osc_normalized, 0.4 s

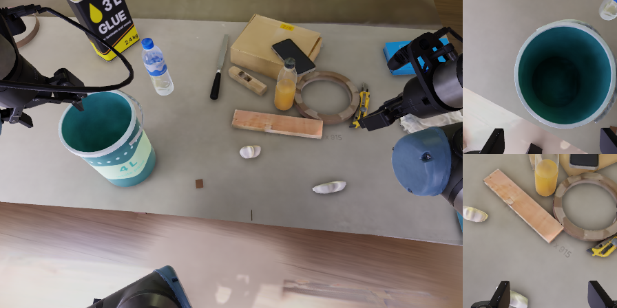R 487 -234 249, 35 28 -89, 64 -77 1, 74. L 373 387 347, 24 14 -96, 47 -88 -1, 88. Camera 86 7 759, 48 10 -87, 10 -99 -5

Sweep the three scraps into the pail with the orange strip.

[0.313, 0.340, -0.493, -0.011, 0.025, 0.486, -0.72, -0.008, 0.107, -0.247, -0.114, 0.133, 0.396, -1.00]
